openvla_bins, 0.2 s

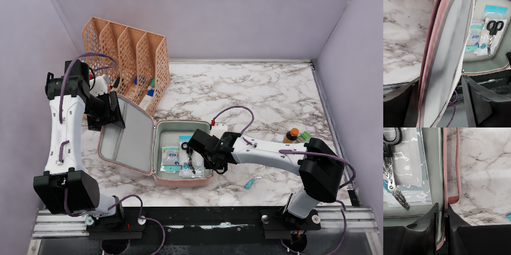R 74 130 956, -1 7 100, 100 2 1, 7. L -249 -6 843, 25 21 94, 95 -26 -20, 55. Camera 968, 1 -50 -87

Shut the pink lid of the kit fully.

128 128 128 128 128 128 0 128 128 128 128 127 127 155
